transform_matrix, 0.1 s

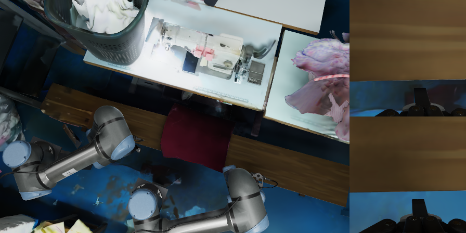R 283 -830 413, 27 -5 -96, 6 -100 7, 0. L 228 -78 410, 24 -11 -96, 9 -99 14, 0. Camera 170 -370 2155, 19 7 -98, 36 -93 0
right matrix: 0.962 0.065 0.266 0.283 0.081 -0.996 -0.048 -0.830 0.262 0.068 -0.963 0.413; gripper: 0.000
left matrix: 0.966 0.087 0.243 0.228 0.117 -0.987 -0.111 -0.078 0.231 0.136 -0.964 0.410; gripper: 0.000

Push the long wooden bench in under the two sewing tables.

right matrix: 0.962 0.066 0.265 0.290 0.081 -0.996 -0.047 -0.828 0.260 0.066 -0.963 0.413
left matrix: 0.965 0.088 0.246 0.234 0.119 -0.986 -0.114 -0.079 0.233 0.139 -0.963 0.411
